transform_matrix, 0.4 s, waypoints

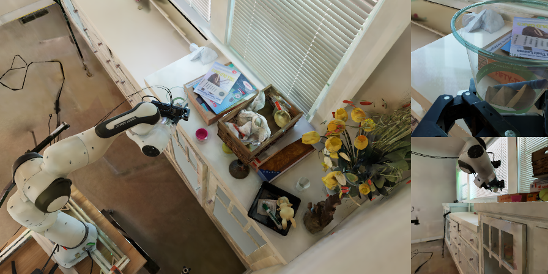R 734 -5 88, 84 39 -37, 42 -91 1, 66. Camera 239 -595 1245, 34 29 -89, 66 -75 0
matrix: 0.334 0.421 0.843 0.734 0.166 -0.907 0.387 -0.005 0.928 0.010 -0.373 0.088; gripper: 0.066

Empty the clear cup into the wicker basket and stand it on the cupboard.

matrix: 0.314 0.292 0.903 0.744 0.246 -0.944 0.220 -0.048 0.917 0.153 -0.369 0.206
